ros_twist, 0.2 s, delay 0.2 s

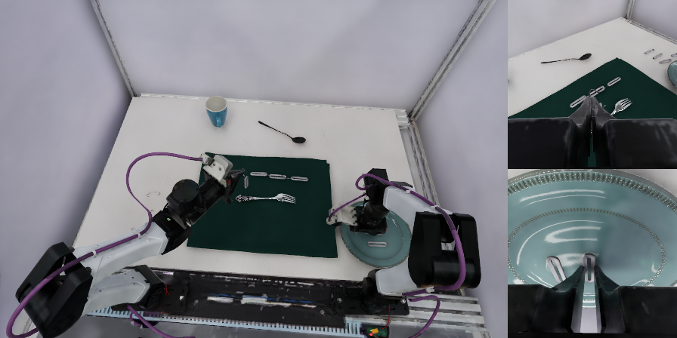R 207 -348 21, -1 0 -100, 100 -5 -1, 12. L 288 65 219, 77 -64 -2, -64 -77 0, 1. Camera -162 28 930, 55 0 -84, 1 -100 1

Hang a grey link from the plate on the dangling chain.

right_twist: {linear: {x: 0.013, y: 0.042, z: 0.126}, angular: {x: 0.50, y: -0.26, z: -0.24}}
right_gripper: {position: 0.005}
left_twist: {linear: {x: 0.000, y: 0.000, z: 0.000}, angular: {x: 0.00, y: 0.00, z: 0.00}}
left_gripper: {position: 0.000}
